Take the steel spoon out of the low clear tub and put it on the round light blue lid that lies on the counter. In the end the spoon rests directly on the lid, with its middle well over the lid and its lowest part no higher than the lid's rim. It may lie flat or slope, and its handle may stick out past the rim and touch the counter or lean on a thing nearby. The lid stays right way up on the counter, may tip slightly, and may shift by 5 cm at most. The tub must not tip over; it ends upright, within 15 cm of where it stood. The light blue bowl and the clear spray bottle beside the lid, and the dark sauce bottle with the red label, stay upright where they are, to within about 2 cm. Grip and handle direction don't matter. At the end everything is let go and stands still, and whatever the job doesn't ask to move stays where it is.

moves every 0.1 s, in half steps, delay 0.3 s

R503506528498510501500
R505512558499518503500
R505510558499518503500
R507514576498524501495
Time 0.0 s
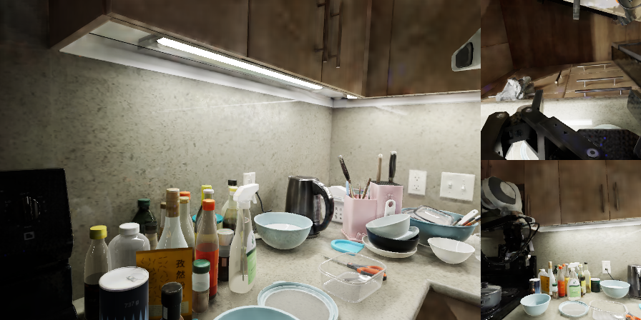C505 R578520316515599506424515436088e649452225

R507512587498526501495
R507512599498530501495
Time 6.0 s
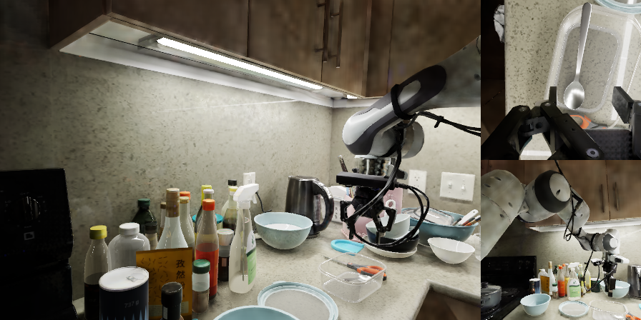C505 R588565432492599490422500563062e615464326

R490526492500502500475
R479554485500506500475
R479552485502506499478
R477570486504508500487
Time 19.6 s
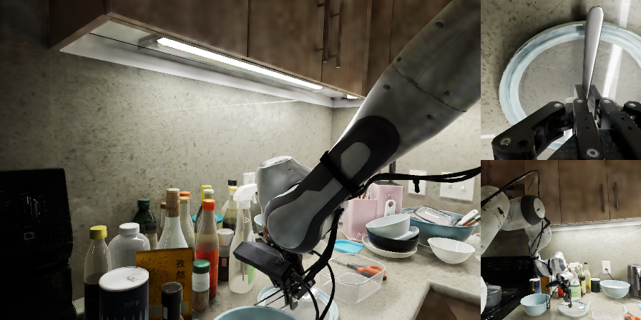C505 R536593406517597516433500574015e586467315

hold
hold
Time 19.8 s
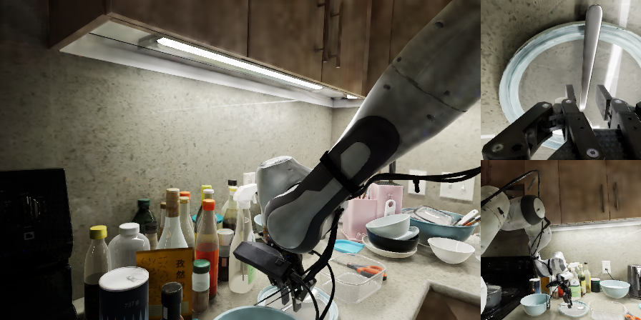C505 R536593406517597516433500574031e586467315

hold
hold
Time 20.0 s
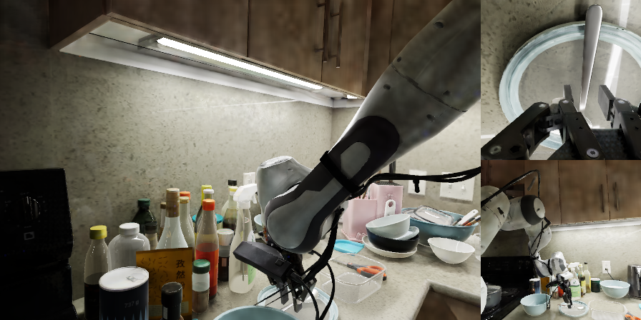C505 R536593406517597516433500574033e586467315

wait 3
R502478496
R502458496
R505422492500500500525
R509394485500500500525
R518378472497500499540
R524372462496500498540
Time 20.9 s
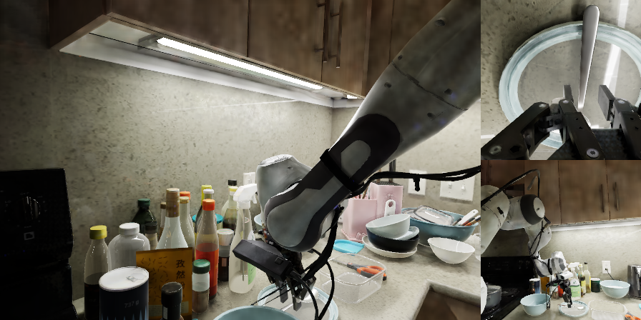C505 R535590407516597517433498574036e586465314

R524406462495498496533
R521444469493498497524
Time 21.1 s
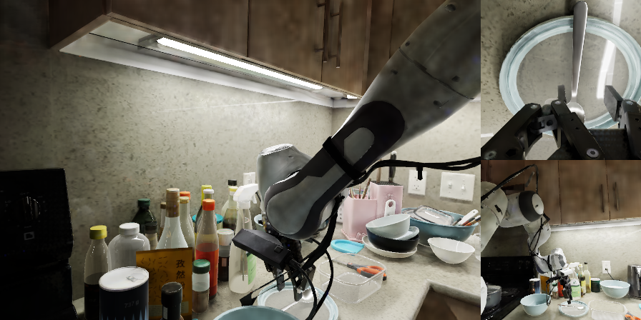C505 R535585407516597518433497574050e588463312

R518478475493496497515
R516496481492496495506
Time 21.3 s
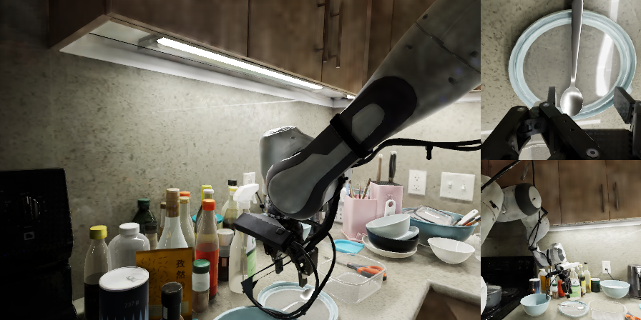C505 R536574405515597518434496575073e591458308

R514500484492496495500
R512496488493496497500
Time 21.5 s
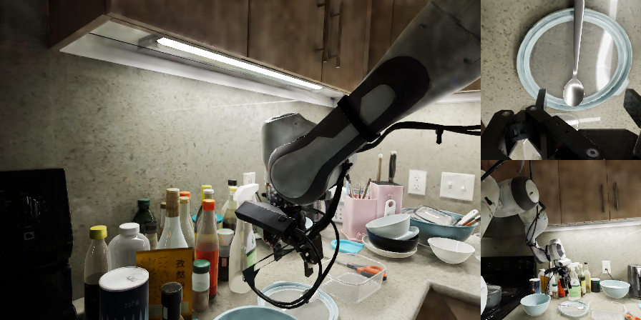C505 R536571404515597518434496575089e592456307

R506494491
R504492495
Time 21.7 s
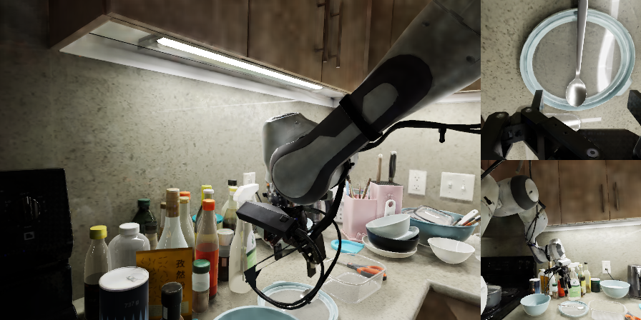C505 R537572403516597517434498575089e592456306

R502494496
R502496499
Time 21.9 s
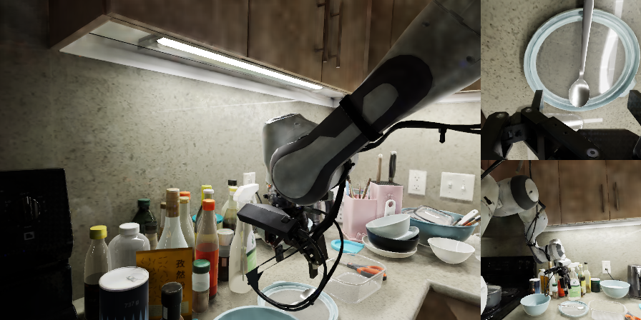C505 R538572403517597516433499574089e592456306

hold
hold
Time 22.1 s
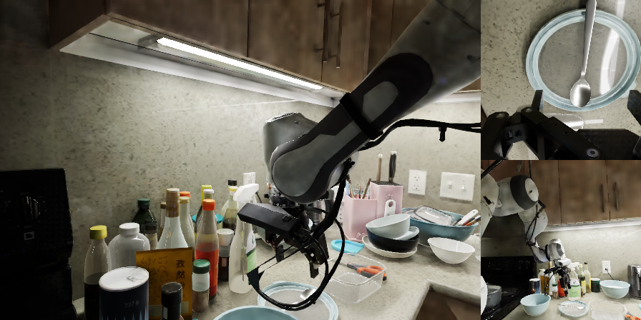C505 R538571402517597516433500574089e593456306

hold
hold
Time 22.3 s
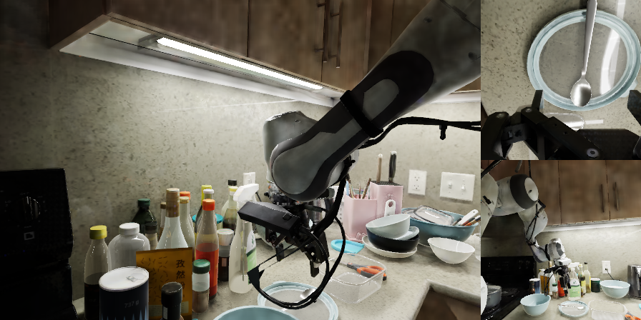C505 R538571402517597515433500574089e593455306

hold
hold
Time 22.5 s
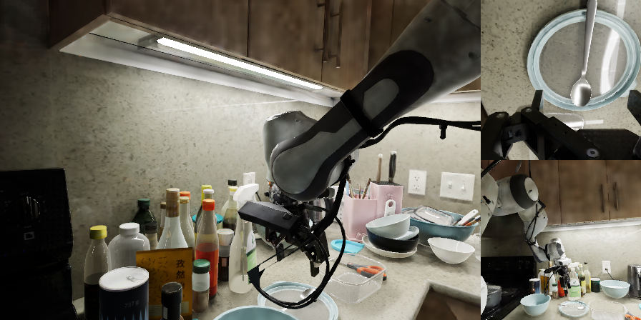C505 R538571402517597515433500574089e593455306

hold
hold
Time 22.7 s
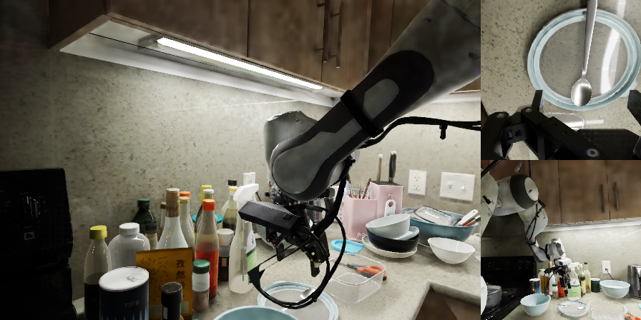C505 R538571402517597515433500574089e593455306

hold
hold
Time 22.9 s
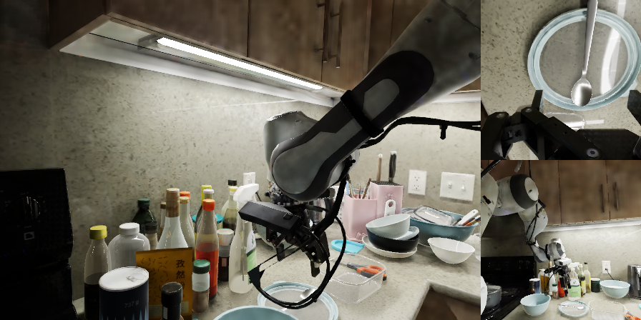C505 R538571402517597515433500574089e593455306

hold
hold
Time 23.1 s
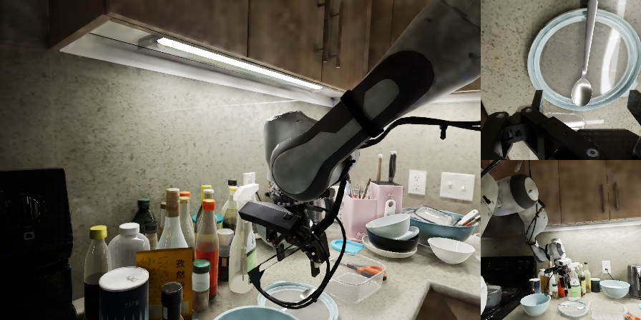C505 R538571402517597515433500574089e593455306

hold
hold
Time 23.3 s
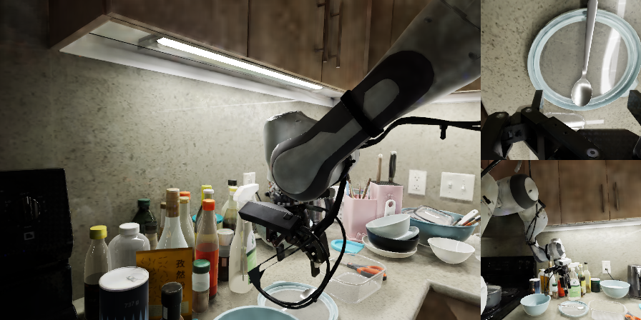C505 R538571402517597515433500574089e593455306

hold
hold
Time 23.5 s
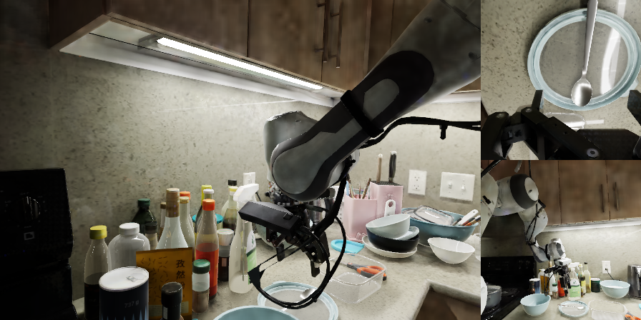C505 R538571402517597515433500574089e593455306

done
